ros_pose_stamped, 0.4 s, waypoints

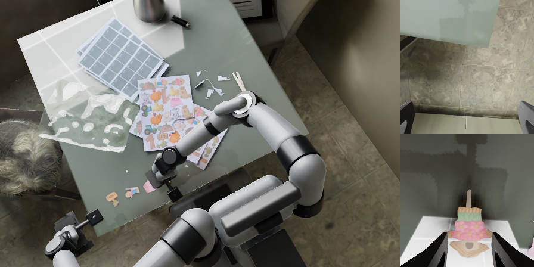R 249 166 17, 0 -1 -100, -10 99 -1, 37. L 192 500 108, 0 0 -100, -99 -15 0, 87. Camera 33 128 1391, 21 -11 -97, -46 -89 0
right_pose: {position: {x: 0.2486, y: 0.1658, z: 0.0172}, orientation: {x: -0.050, y: 0.999, z: -0.007, w: 0.000}}
right_gripper: {position: 0.0365}
left_pose: {position: {x: 0.1916, y: 0.5001, z: 0.1078}, orientation: {x: 0.757, y: -0.653, z: -0.001, w: 0.000}}
left_gripper: {position: 0.0866}

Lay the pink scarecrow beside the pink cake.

right_pose: {position: {x: 0.2477, y: 0.1672, z: 0.0113}, orientation: {x: -0.052, y: 0.999, z: 0.000, w: -0.001}}
right_gripper: {position: 0.0271}
left_pose: {position: {x: 0.1915, y: 0.5001, z: 0.1078}, orientation: {x: 0.758, y: -0.653, z: -0.001, w: 0.000}}
left_gripper: {position: 0.0877}
